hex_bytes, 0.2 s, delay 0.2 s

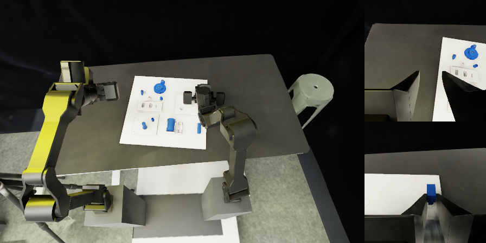R 98 820 600, 4 41 91, 100 0 -4, 9. L -315 619 453, -6 73 68, 99 -1 10, 31. Camera 865, 0 88 47, 100 0 0

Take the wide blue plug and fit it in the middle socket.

84C7A37A58358007DEFFF7E685C86E82475E7BB9FE
